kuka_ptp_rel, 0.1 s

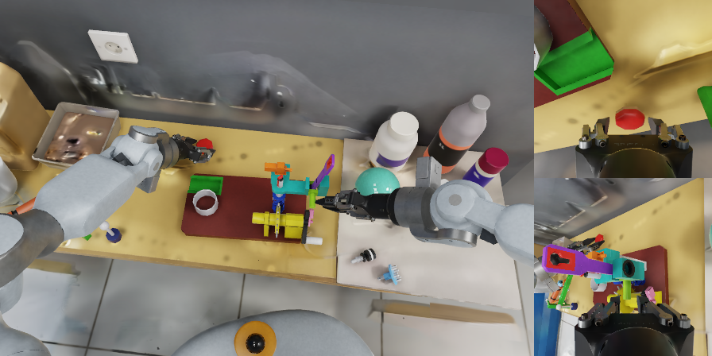R joints 69 3 -134 120 143 -18 10, 412 -203 168, 47 59 -66, -19 -66 -73, 25. L joints -11 -68 81 -56 93 -20 -8, 707 26 23, 47 -45 -76, 69 72 0, 60. Camera 84 -4 991, 45 -10 -89, -23 -97 0

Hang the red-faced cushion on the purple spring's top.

R: GRIP(24.5)
L: PTP_REL {A1 0.02, A2 0.07, A3 -0.01, A4 0.04, A5 -0.02, A6 0.15, A7 -0.11}
L: GRIP(20.4)
